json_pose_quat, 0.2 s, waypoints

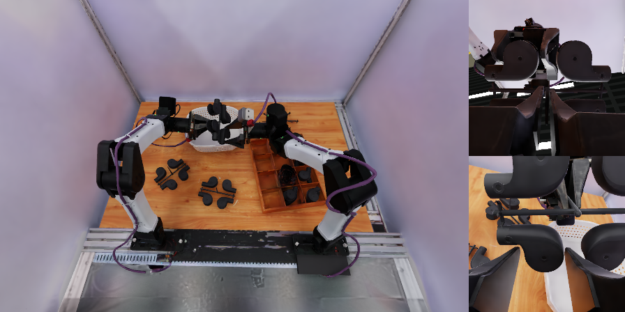R 351 49 231, 3 100 -7, 96 -1 28, 53. L 379 101 256, 4 -99 -16, 96 -1 29, 4. Camera -110 -2 853, 51 3 -86, 2 -100 -2
{"right": {"position": [0.351, 0.049, 0.231], "rotation": [0.400, -0.448, -0.578, -0.552], "gripper": 0.053}, "left": {"position": [0.379, 0.101, 0.256], "rotation": [0.530, 0.603, 0.465, -0.373], "gripper": 0.004}}

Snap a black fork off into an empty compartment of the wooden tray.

{"right": {"gripper": 0.013}, "left": {"rotation": [0.529, 0.604, 0.465, -0.373], "gripper": 0.000}}
